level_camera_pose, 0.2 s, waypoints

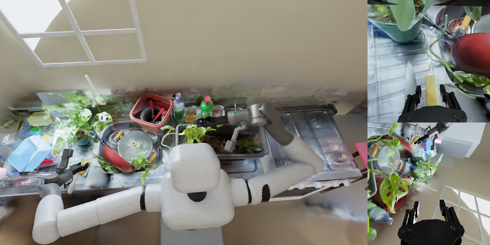R 54 803 458, -93 36 5, -36 -90 -24, 46. L -602 1184 404, 9 76 64, 100 -8 -4, 41. Camera 1242, -1 87 50, 100 1 0
R514701365407536505464410476046 L350796351509576564600492496041

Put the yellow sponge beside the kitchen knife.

L349792349509576564600491496042
